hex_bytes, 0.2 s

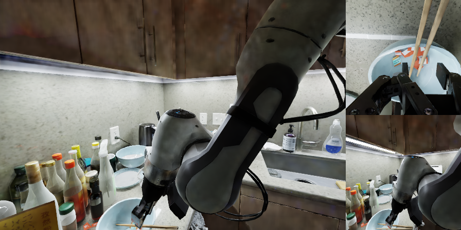R -97 369 361, -32 94 15, -40 0 -92, 46. Camera 488, -1 17 99, 100 3 0

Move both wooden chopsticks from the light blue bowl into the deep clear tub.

7FF8049167F97F97FB7B0
